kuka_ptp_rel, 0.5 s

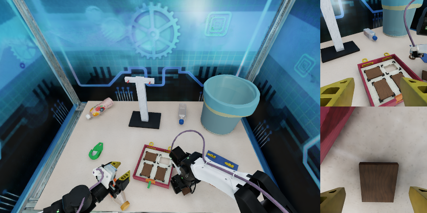R joints 36 89 47 -47 0 9, 195 -163 31, 2 1 -100, 45 -89 0, 71. L joints -59 36 12 14 -24 -5, 199 100 192, 80 -56 -18, -58 -82 -1, 52. Camera -42 -63 807, 69 3 -72, 2 -100 -1

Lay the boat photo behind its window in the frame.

R: PTP_REL {A1 -0.01, A2 1.32, A3 -0.49, A4 0.77, A5 -0.26, A6 -0.22}
L: GRIP(50.9)
